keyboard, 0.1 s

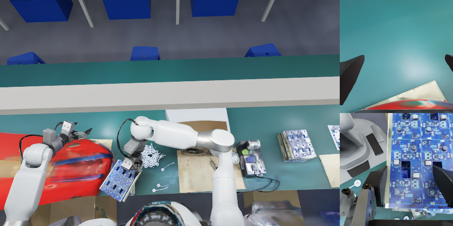R -223 1017 177, -28 79 -55, -89 0 46, 58. L -497 981 440, 30 60 74, 93 -1 -37, 98. Camera 1175, -2 88 47, 100 2 0

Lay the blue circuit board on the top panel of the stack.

R> a1 f1 x13
